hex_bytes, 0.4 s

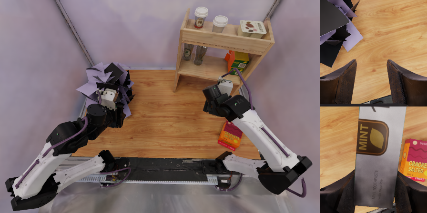R 261 617 356, 27 72 64, 94 -5 -34, 50. L -194 561 297, 25 52 82, 96 -1 -28, 47. Camera 855, -1 86 51, 100 1 0

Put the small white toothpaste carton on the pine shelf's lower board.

7FE8067FF8177FC7FCAA88008008008008008007A2
